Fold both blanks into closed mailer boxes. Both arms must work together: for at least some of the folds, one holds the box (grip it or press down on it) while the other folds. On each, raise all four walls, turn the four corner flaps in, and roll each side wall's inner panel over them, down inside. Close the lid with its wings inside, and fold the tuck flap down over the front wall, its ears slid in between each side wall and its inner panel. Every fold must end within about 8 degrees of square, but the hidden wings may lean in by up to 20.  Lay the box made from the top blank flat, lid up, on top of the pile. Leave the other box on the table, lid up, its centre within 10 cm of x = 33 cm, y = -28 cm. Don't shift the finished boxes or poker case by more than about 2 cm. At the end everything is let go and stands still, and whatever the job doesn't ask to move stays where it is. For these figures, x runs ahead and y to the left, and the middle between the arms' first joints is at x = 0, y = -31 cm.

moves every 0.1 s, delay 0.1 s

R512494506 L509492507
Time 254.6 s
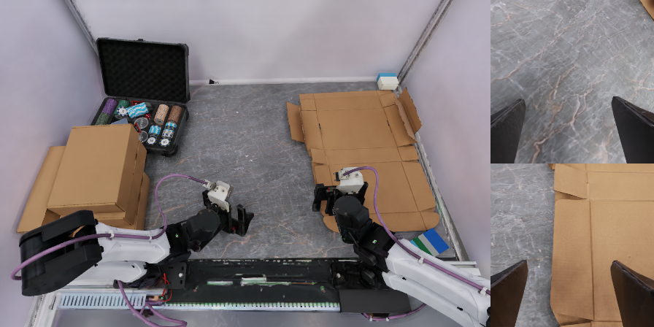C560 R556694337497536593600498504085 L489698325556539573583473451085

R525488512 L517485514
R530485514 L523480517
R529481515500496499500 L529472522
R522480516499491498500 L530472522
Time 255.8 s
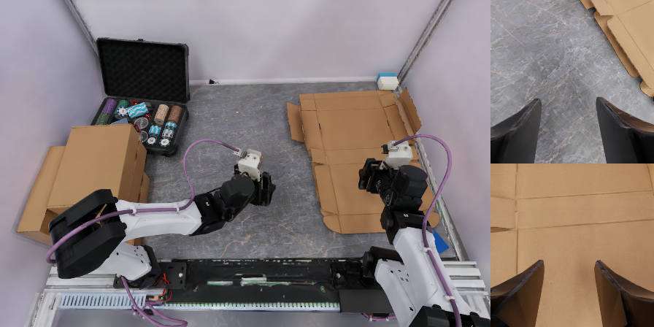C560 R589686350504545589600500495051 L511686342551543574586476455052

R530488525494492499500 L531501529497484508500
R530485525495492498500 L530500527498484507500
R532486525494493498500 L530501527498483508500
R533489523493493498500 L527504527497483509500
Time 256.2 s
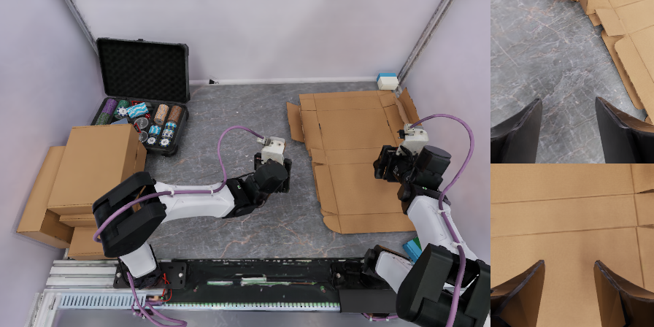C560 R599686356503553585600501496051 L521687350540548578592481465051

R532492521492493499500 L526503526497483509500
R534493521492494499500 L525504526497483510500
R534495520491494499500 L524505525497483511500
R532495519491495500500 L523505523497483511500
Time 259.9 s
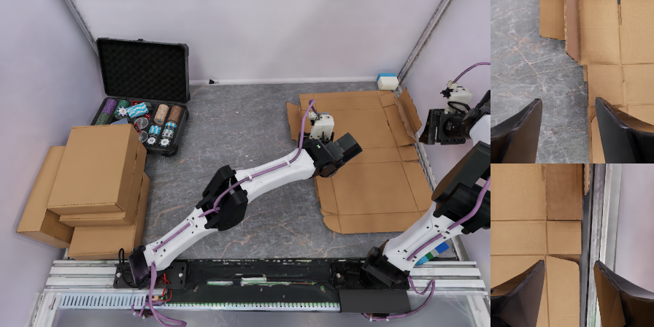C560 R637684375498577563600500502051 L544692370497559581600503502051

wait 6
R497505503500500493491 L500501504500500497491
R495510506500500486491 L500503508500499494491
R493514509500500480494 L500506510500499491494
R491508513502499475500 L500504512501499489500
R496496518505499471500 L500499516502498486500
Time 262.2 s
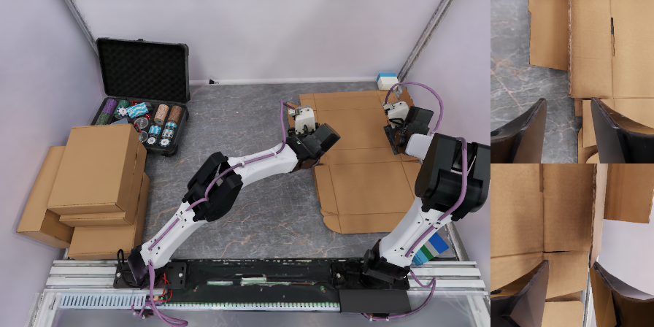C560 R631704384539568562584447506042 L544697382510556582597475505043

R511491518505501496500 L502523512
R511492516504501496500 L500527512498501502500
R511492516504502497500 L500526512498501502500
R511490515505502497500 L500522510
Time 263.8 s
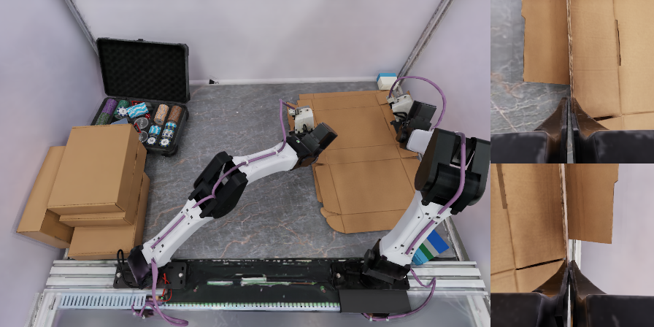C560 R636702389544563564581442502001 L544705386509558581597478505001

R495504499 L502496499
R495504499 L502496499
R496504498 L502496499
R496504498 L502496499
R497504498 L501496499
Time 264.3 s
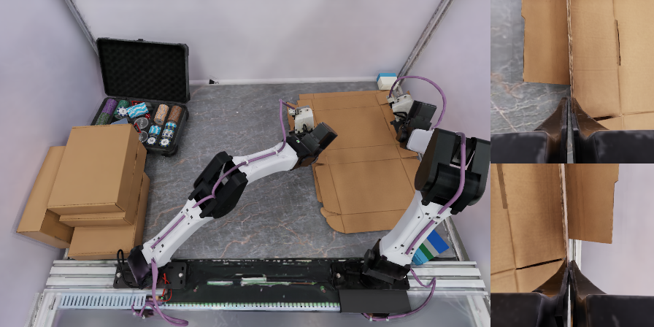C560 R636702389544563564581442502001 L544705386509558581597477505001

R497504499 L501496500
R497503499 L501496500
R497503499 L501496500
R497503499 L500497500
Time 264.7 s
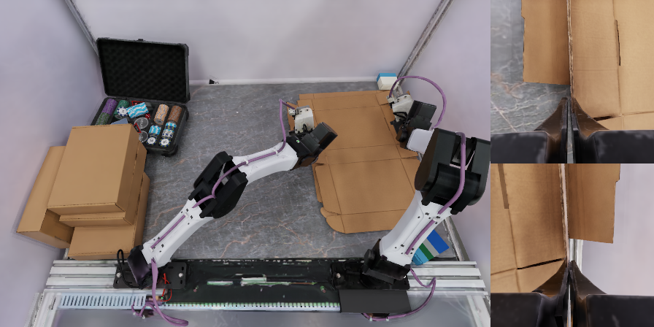C560 R636702389544564564582442502001 L544705386509558581597477505001

R497503499 L500496500
R498503499 L500497500
R498502499 L500496500
R498502499 L500495500
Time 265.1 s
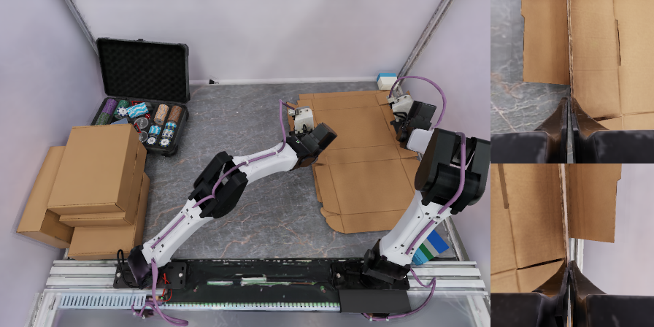C560 R636702389543564563582443501001 L544705386509558581597477505001

R498501500 L500496500
L500496500
L500496500
L499497500
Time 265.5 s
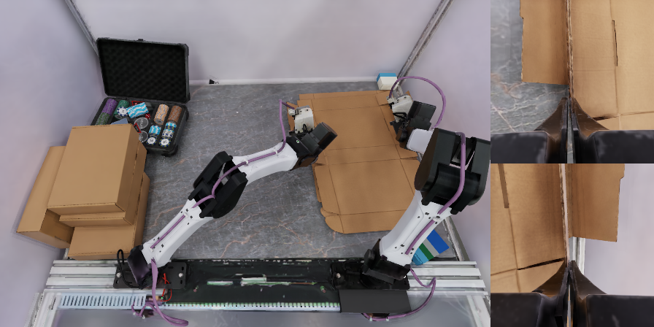C560 R636703389543565563582443502001 L545705386510558581597476505001

L499498500
hold
hold
L498501500
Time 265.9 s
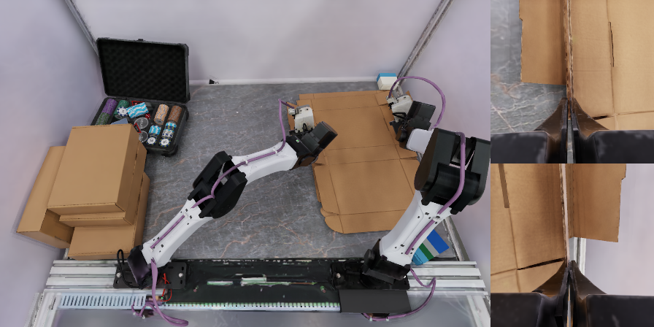C560 R635703389543565563583444502001 L545704386510557581597476505001

L498502500
L498501500
L499502500
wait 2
R498486500 L497488500
R497472500 L495474500
R487456499501500504499 L483458500
R480439499501500509499 L474443500
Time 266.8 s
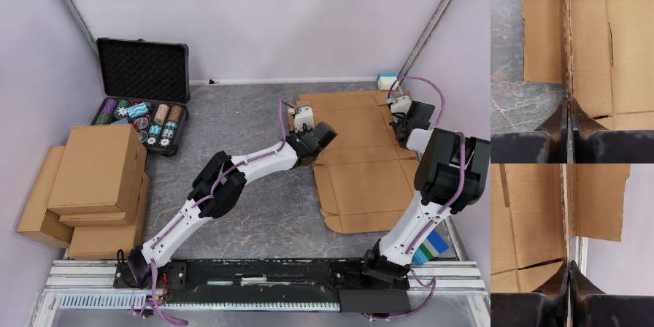C560 R634703388542567562583444504001 L544702386510558581597477505001

R472441499504502513499 L463450499
R470451497504503515499 L453469499
R476470493503505513499 L458495499499502503500
R475482491502506515499 L459512500498503505500
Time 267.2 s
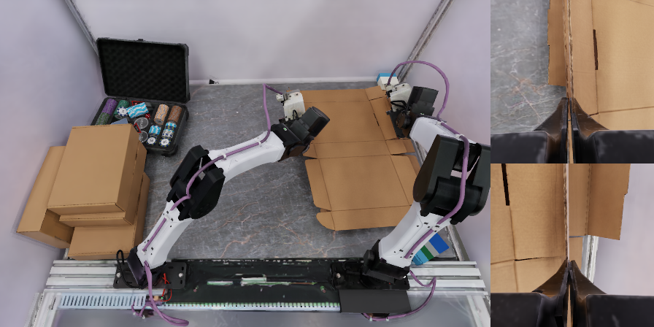C560 R623692389530571563590456507001 L534684385511556582596472506001

R475482492503506515499 L459517502498503505500
R479478494504506513499 L464512502499503504500
R477473496505507513499 L462499503501503501500
R476471497506507513499 L462493504502503500500
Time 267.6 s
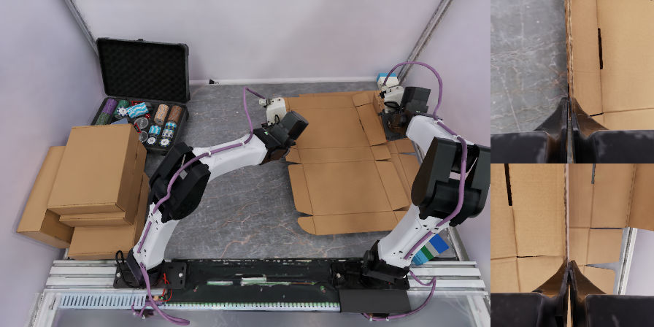C560 R612694386517578560596473508001 L520689383510559580597476506001

R480473498506507512499 L465495503502503500500
R478475497506507513499 L463499503502503501500
R478478496506507515499 L462504502502503502500
R477480495505507516499 L461508500501503502500
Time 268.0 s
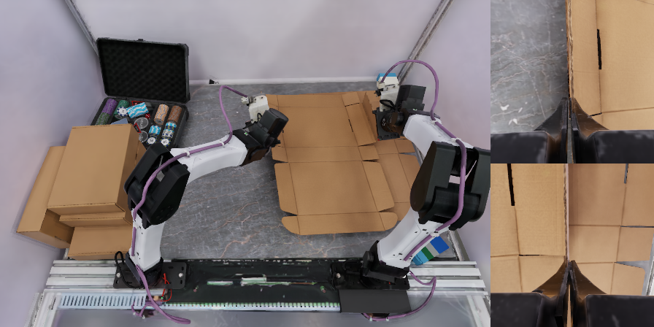C560 R603692385507580560599486507001 L510686383511558581596474505001

R475483494505507517499 L459508500500503503500
R474486493504508518499 L458507499500504502500
R475487493504508517499 L460508499500504503500
R474487493504508518499 L458509498500504503500
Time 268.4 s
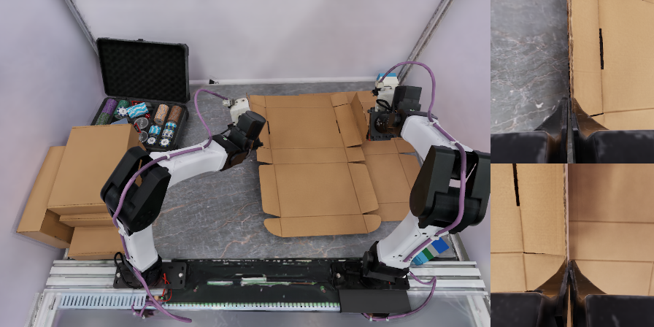C560 R591692382491580559600507505001 L495687381512558581596473505001

R473487494504508518499 L458509498500504503500
R476487495504508517499 L461509499500503502500
R472486498505508511499 L459506500501503502500
R469485500506508506499 L458504502501503502500
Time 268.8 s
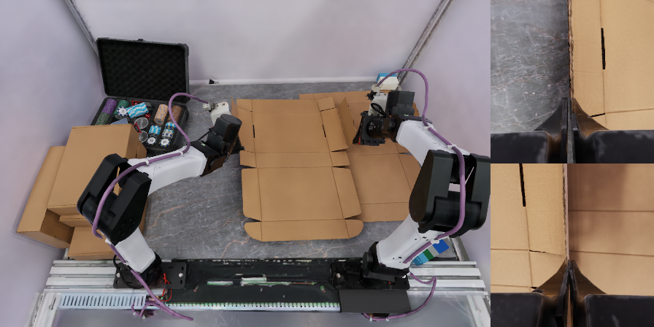C560 R581693379480579558597523503001 L484688379513559580596473504001

R464484501506507501499 L455504502501503502500
R476484503506507499499 L467503503501503502500
R479484504506508498499 L468503503502504502500
R479487502506509498499 L466504503502504502500
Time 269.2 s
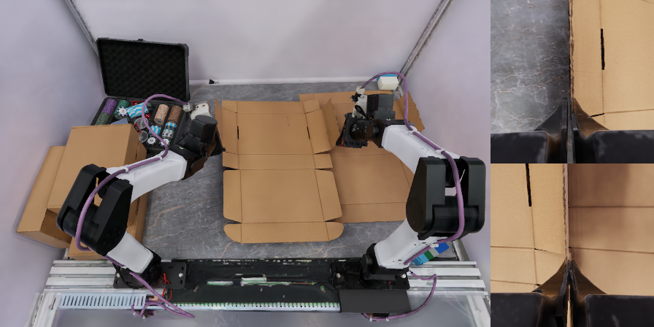C560 R566692378475577558596528503001 L470688379512558580596473504001

R472488500506509497499 L458506501501504502500
R480488501506509497499 L467504502501504502500
R481487503506509497499 L468502503501504501500
R482487503506509497499 L469503503501504501500
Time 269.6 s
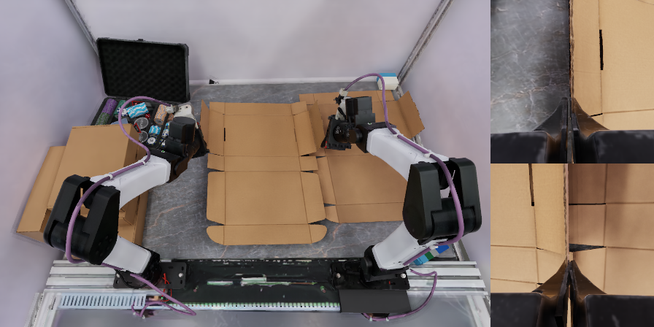C560 R554692376476577558596528502001 L458688378513558580596473504001

R480488503505509497499 L465505502501504501500
R481488503506509497499 L467505502501504502500
R494487506506508498499 L479504503501504502500
R507487503506508498499 L493504498501503502500
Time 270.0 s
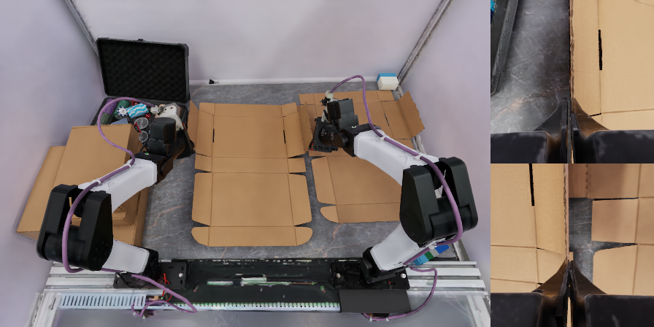C560 R544692374477578559596527501001 L448688377514559580596473503001

R515488499506507498499 L501504493501503502500
R518488496506507498499 L504505490501502502500
R519487495506507497499 L504504490
R518487497506507497499 L505505492
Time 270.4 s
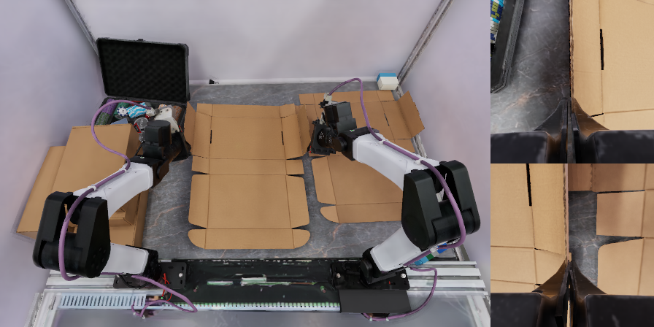C560 R544692372477577559596528501001 L447688375515558580596473502001

R518489498505507497499 L505506493
R518491498505507497499 L506507493
R519491498505507497499 L506507493
R518491498505507497499 L505507494
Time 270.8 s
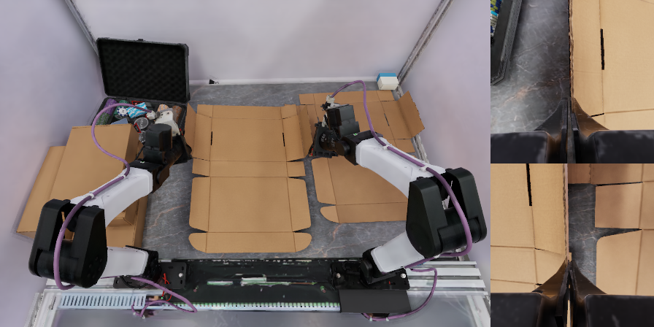C560 R545691369477577559596528501001 L448687372515557581596473501001

R517490501505507498499 L504507496
R515491504505506498499 L503508498
R514492505504506498499 L502509499
R514492505504506498499 L502509500
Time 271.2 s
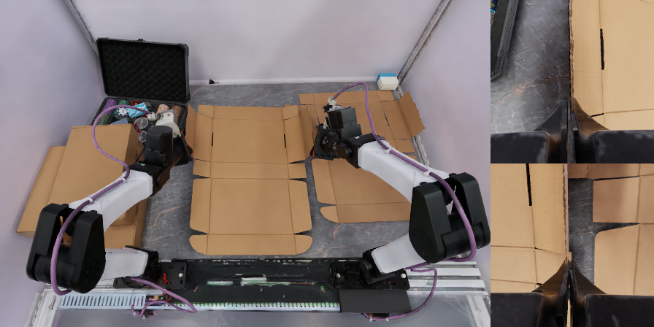C560 R546690368477577560596528501001 L449687371515556581596473501001

R514492506504506498499 L502509500
R514492506504506498499 L502509500
R513492506504506498499 L502509500
R512493506504505498499 L501509500
R510495506503505497499 L500510499
R507498505502504498499 L499511498497500501500
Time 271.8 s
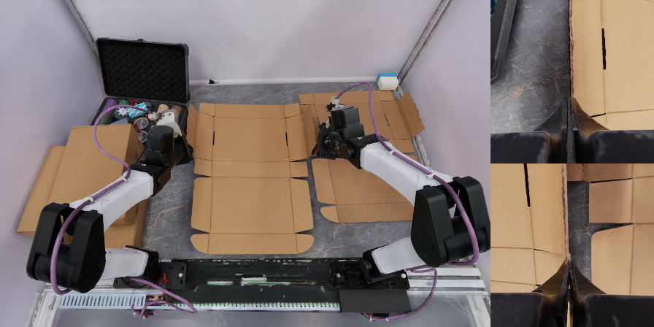C560 R548689368479576562596527499001 L450686372515555582596473500001

R504499504501503498499 L498509497497500501500
R503499503 L499506497
R502499503 L499503498
R501499502 L499502498
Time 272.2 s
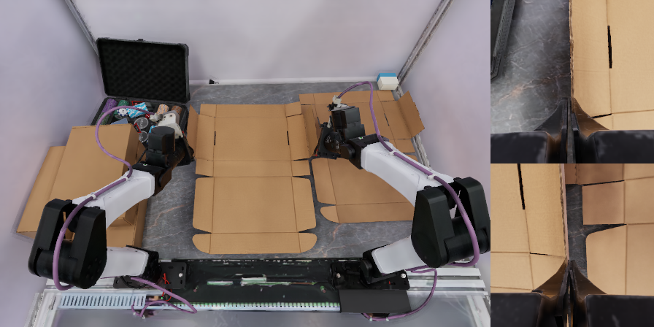C560 R549689368482576563597526497001 L449688371515557581596474501001

R500499502 L499502498
R500499502 L499502498
R499499502 L499502498
R499499502 L499501498
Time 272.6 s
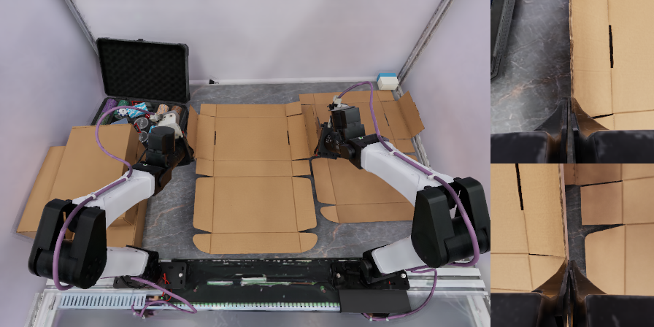C560 R549689368482576563597525497001 L449688371515557581597474501001

R499499502
R499499502
R499499502
R499499502
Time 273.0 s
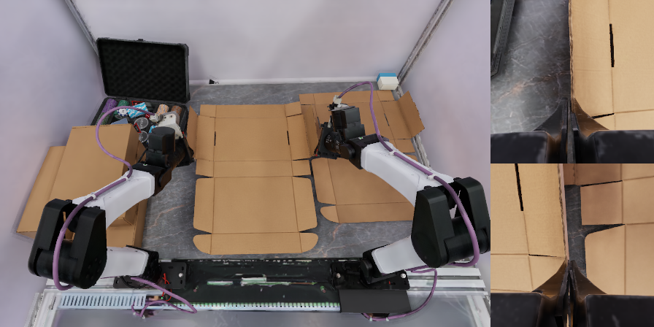C560 R549689368482576563597525497001 L449689371515558580597474501001

R499499502
R499499502 L501498501
R499499502 L501498501
R499499487 L501495487
R499500472 L500492472
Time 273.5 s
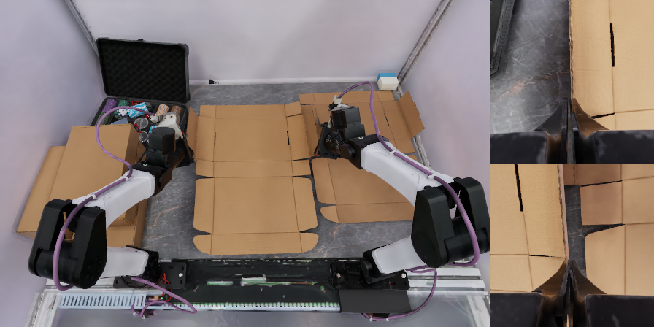C560 R549689368483576563597525496001 L449689370515558580597474501001

R499500463 L500491464
R500501454 L500489457
R500502452 L500491456
R500507452 L500497457
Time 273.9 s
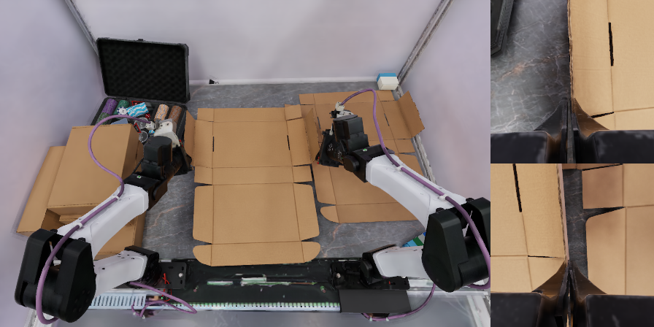C560 R549687360482573566597525498001 L449685361515556582596474500001

R501511452496500500499 L501492458497500501500
R501513454496500500499 L503485461496500501500
R500515461495500500499 L503487468496500501500
R500514461495499500499 L504482467496500501500
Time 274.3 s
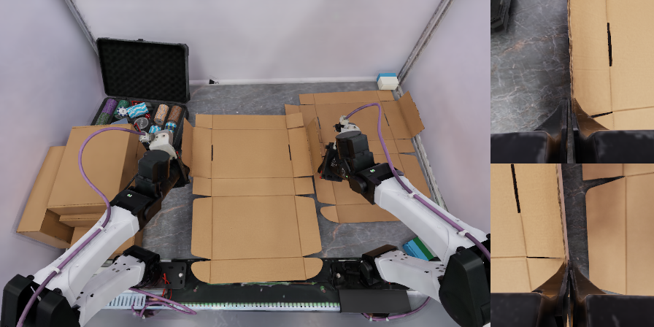C560 R549686349483572567597526497001 L449681349515555582597474500001

R499513461495499500499 L505475468497500500500
R500514463495499499499 L505474472
R501515469495499499499 L510468479
R503518476494499499499 L516466486
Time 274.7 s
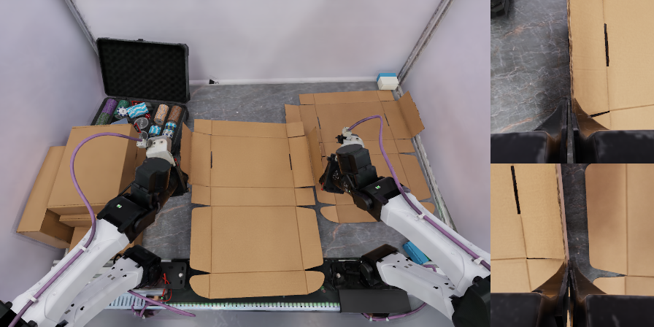C560 R549686341483571568597526497001 L451673340514556582597475500001

R504520479494499499499 L520467490
R504521480494498499499 L522462492
R503520480494498500499 L521462493
R502519481494497501499 L520465492
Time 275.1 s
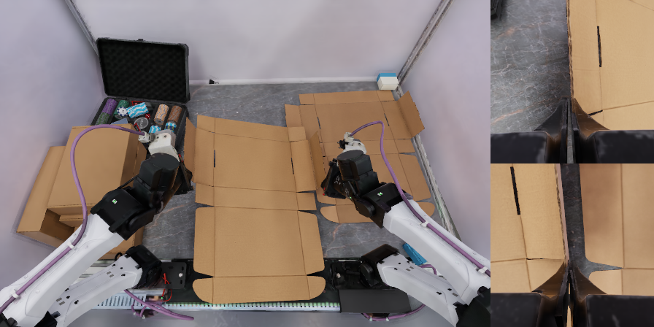C560 R550688339485572568597525496001 L456664338514557581597476499001

R501520483495497501499 L524465494
R500522485495497501499 L528467496
R499522487495497501499 L526473498
R499521489495496501499 L529471500
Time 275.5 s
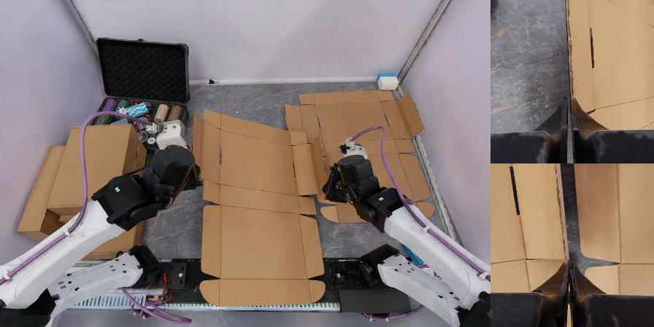C560 R552691337485572567597524495001 L464654337515558580597477499001

R498521490496496502499 L528470500500498498500
R498520491496496502499 L527470500501498497500
R496524490496495502499 L527476500501498497500
R494525490496495502499 L522482499501498497500
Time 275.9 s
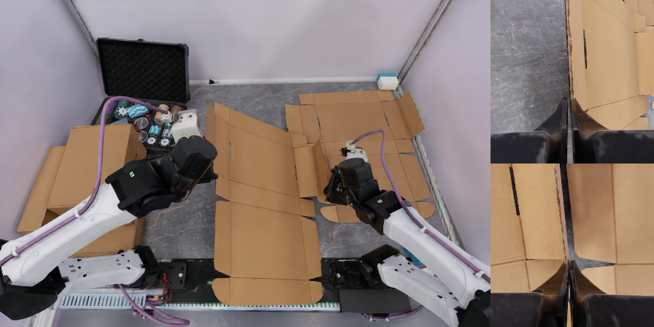C560 R553693336487573567597524494001 L473647337514558580598478498001

R494527490495495502499 L522484499501498497500
R493525490495495502499 L521485500501498497500
R493522490496495502499 L518486500501498496500
R494519490496495502499 L515487500501499496500
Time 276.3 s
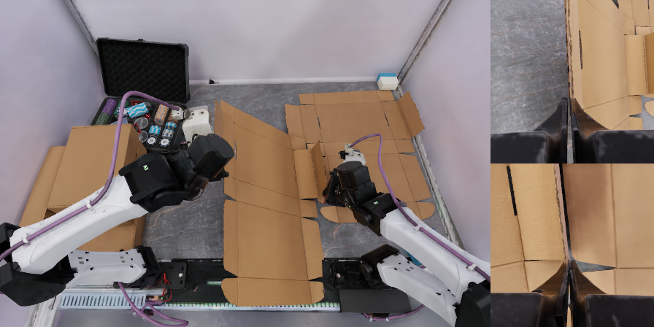C560 R553698337487573567597524494001 L479645337513558580598479499001

R494520489496495502499 L512489500501499496500
R494520490496495502499 L510491501501499496500
R494522489496495502499 L510493501501499496500
R494522489495495502499 L510494501501499496500
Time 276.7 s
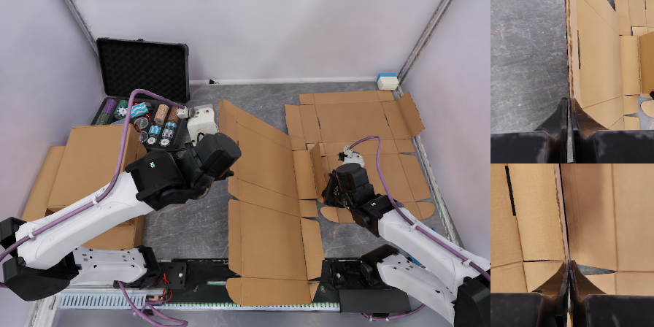C560 R553700337487573568597524494001 L481644337513559580598479500001

R494519488495495502499 L509493500502499496500
R494516488496495502499 L508493500502499496500
R495514488496495502499 L508492501502499496500
R495513487495495502499 L508492501502499496500
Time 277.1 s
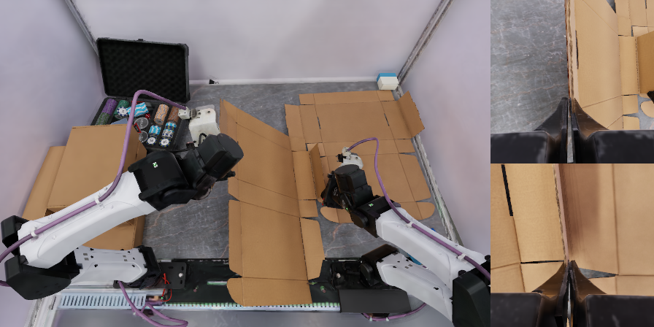C560 R553702337487572568597524494001 L481645336513559580598479500001

R495512488495495502499 L507492501502499496500
R495512487495495502499 L507492501502499496500
R495512488495495502499 L506492501502499496500
R495510489495495502499 L505493502502499497500
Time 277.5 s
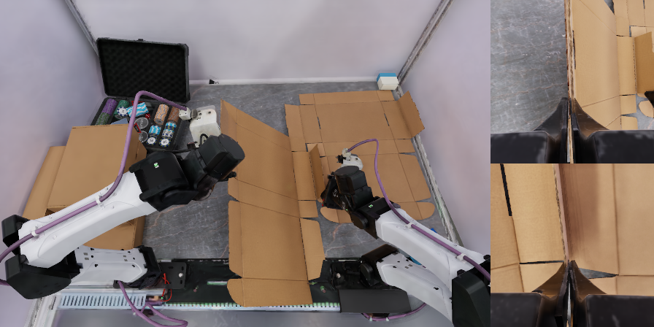C560 R553703337486572568597524494001 L482645336513558580598478500001

R496509489495496501499 L503494503
R496507490495496500499 L501496503
R497507491496496500499 L500496503
R498507491496497500499 L500497503
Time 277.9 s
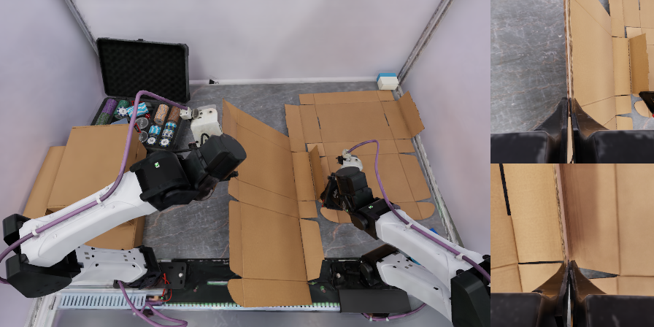C560 R553704337485572568597525494001 L483644336514558580597477500001

R499507491496497500499 L500497503
R499507492496498500499 L500497503
R499507492496498500499 L499497503
R500506492496499500499 L500497502
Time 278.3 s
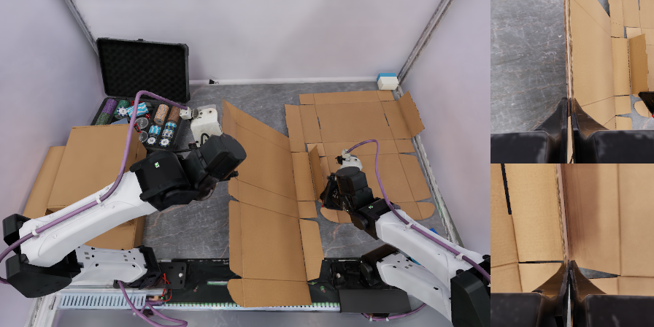C560 R552704336484572567597525496001 L483644336514558580597476500001

R500506492496499500499 L499497502
R500506492496499499499 L499498502
R500506492496499499499 L499498502
R500506492496499499499 L499498501
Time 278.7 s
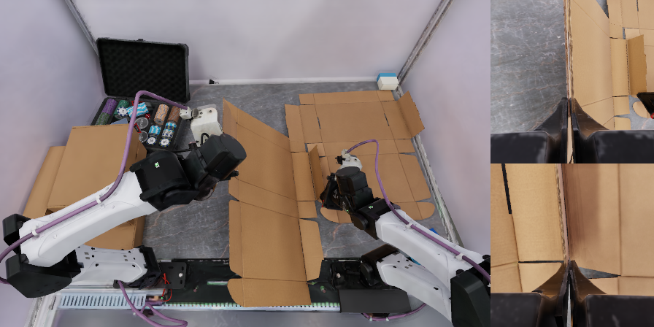C560 R552704336484572567597526496001 L484643336515557581597476500001

R500506492496499499499
R500506492496499499499
R500506492496499499499
R500506492496499499499
R500506492496499499499 L488510500
R500506492496499499499 L478521500
R501506492496499499499 L470530499
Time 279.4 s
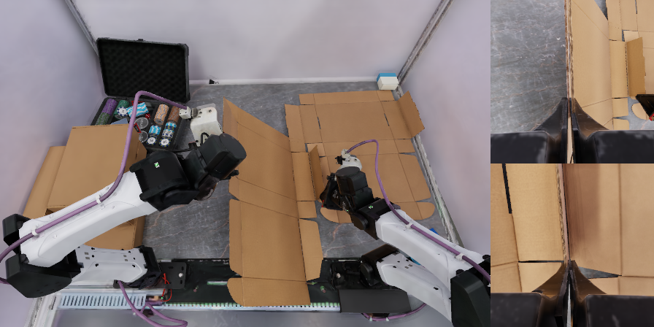C560 R552704336483572567597526496001 L483644337514556581597475500001

R501505493496499499499 L464536498
R501505493497500499499 L468536498498503500500
R502505494497500499499 L472536499498504499500
R503504495497501498499 L476540499498504499500
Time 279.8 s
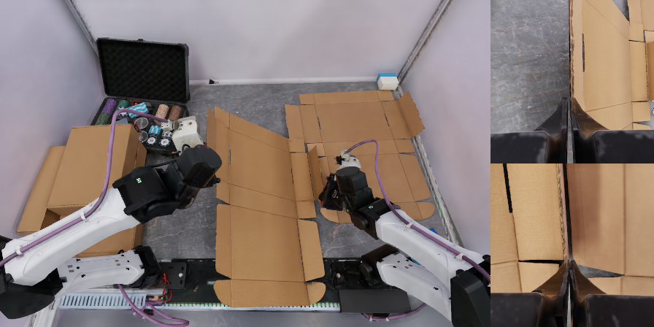C560 R551704336482572567596527497001 L471652336512556582597476503001

R503504495497501498499 L480543499498504499500
R503504495498501498499 L483547498498504500500
R503504495498501498499 L490536499498504500500
R504504495498501498499 L490536498498504499500
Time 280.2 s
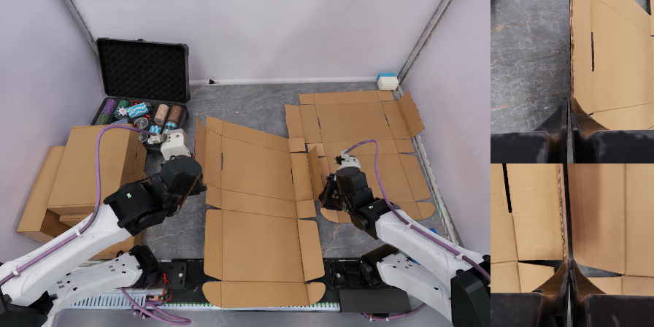C560 R551704336481572566596527498001 L462664336511556582597476503001

R504504496498501498499 L489538499498504498500
R504504496498501498499 L484546498498504498500
R504504496498501498499 L489536498498504499500
R504501497498501498499 L494538498498505499500
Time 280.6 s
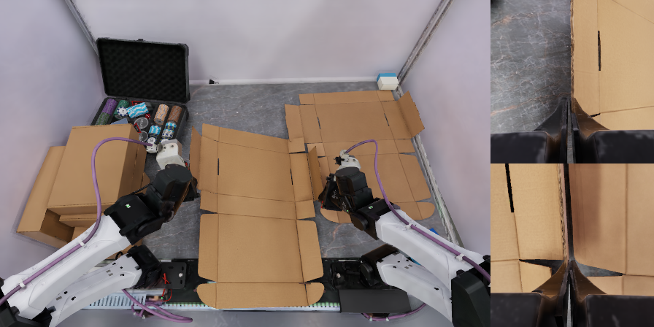C560 R551704336481573566596527498001 L457674337511556582597476503001

R504498497498502498499 L497541498499505499500
R504495497498502498499 L496552497498505499500
R504495498 L499540497499504498500
R503492500 L501537499499505497500
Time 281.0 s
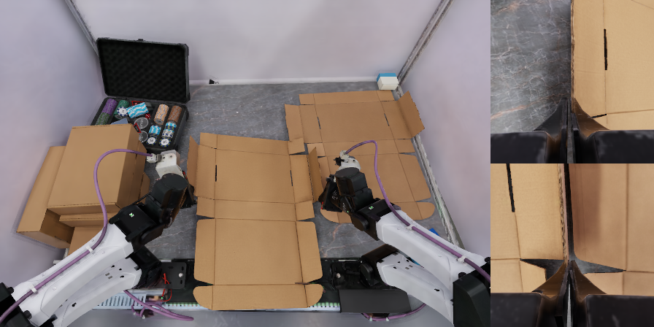C560 R551704334481574565596527498001 L453685336510558581597478504001

R502489503 L501538500500505497500
R502486504 L498547500500504497500
R501486505 L499538499500504497500
R498471508503502500499 L502524500501504497500
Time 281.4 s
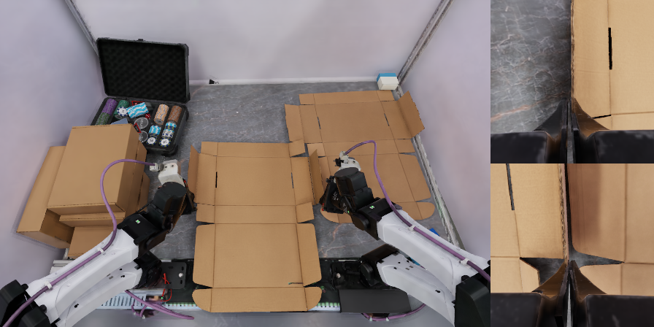C560 R551704332482576562597525497001 L451697336511559580597477503001

R495457510504502500499 L504513501501503497500
R491442513506502501499 L504513500501503498500
R491447517508503502499 L502513499
R491446517509503503499 L501514498
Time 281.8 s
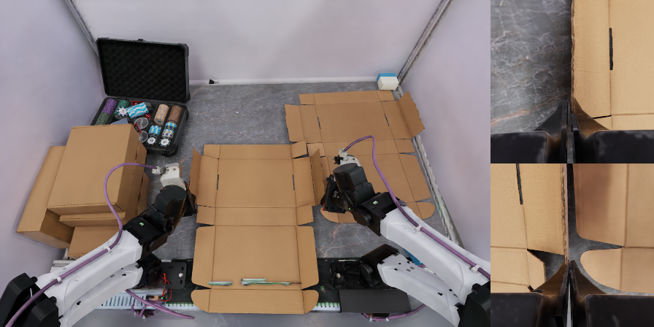C560 R550696330482579558597523498001 L452700336513557581597477501001

R492445517508504502499 L501516497
R489436518509504503499 L500519497
R490443520510504503499 L500517497
R486445520510504503499 L500513496
